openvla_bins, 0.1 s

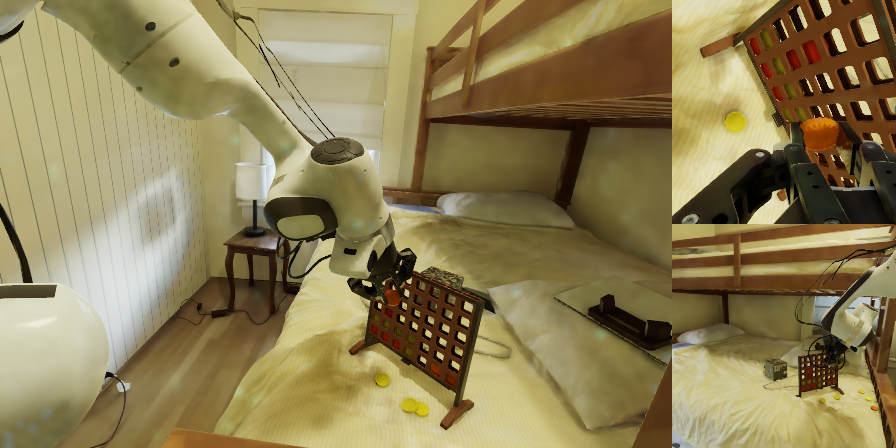R 110 141 652, 32 70 64, 89 -46 6, 30. Camera 641, 5 -95 -30

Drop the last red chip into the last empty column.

131 123 127 136 138 133 0
